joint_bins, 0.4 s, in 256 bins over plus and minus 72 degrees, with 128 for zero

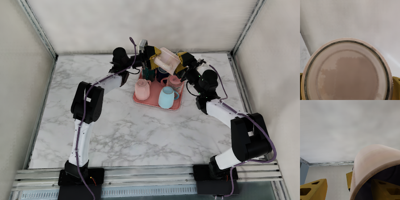R joints 15 87 46 50 -19 101, 436 -137 308, 83 55 13, 3 19 -98, 49. L joints -22 133 98 50 61 -90, 479 -63 269, 9 -99 13, -22 11 97, 85. Camera -152 13 967, 50 -3 -87, -3 -100 1

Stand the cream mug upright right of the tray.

128 127 125 129 128 130 0 128 128 129 127 128 128 119
